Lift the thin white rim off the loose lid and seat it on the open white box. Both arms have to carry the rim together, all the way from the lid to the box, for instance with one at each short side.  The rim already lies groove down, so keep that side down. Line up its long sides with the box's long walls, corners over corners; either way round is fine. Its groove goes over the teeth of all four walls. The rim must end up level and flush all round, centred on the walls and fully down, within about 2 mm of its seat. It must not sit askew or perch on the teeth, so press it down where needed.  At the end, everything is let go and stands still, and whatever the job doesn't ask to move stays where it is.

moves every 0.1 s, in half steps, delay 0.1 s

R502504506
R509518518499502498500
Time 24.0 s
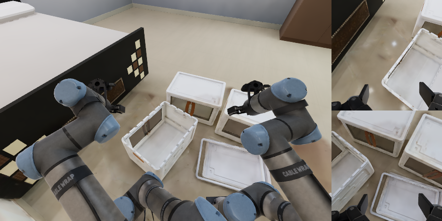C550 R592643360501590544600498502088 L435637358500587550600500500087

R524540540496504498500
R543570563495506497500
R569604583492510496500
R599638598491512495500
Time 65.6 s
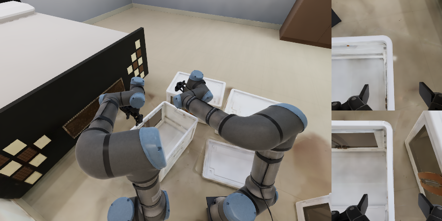C550 R532702429484597516563498578087 L442701387476594478423495563087

hold
hold
hold
hold
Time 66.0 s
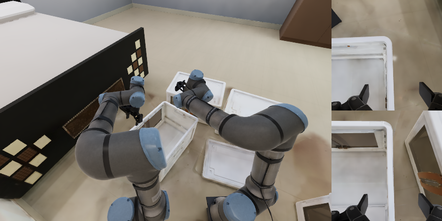C550 R532701429484597516563498578087 L442700387476594478423495563087

hold
hold
hold
hold
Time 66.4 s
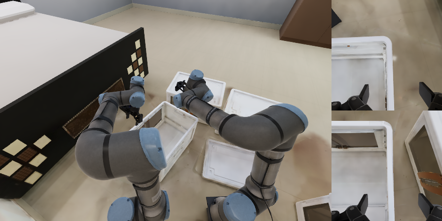C550 R532701429484597516563498578087 L442700387476594478423495563087

hold
hold
hold
hold
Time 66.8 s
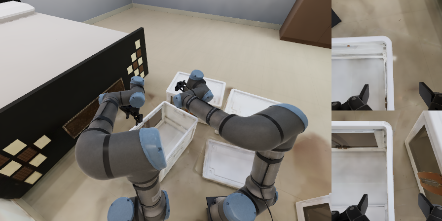C550 R532701429484597516563498578087 L442700387476594478423495563087

hold
hold
hold
hold
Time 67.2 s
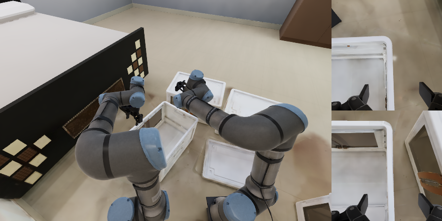C550 R532701429484597516563498578087 L442701387476594478423495563087

done
